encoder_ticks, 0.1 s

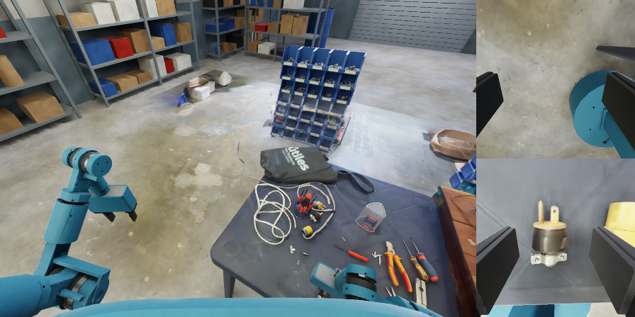R joints 110 -76 25 117 13 -114 -79, 279 -294 58, 17 -11 -98, -54 -84 0, 50. L joints -116 -88 106 -107 -12 129 -21, 478 415 181, 5 -2 -100, 0 -100 2, 72. Torso joints 197. Base. Camera 59 2 823, 75 0 -66, 0 -100 0
3300,1186,2335,3377,2200,755,1149,50,725,1049,3251,826,1912,3512,1805,72,197,0,0,2048

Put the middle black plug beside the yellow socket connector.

3260,1114,2422,3448,2105,631,1024,50,725,1049,3251,826,1913,3512,1805,72,197,0,0,2051
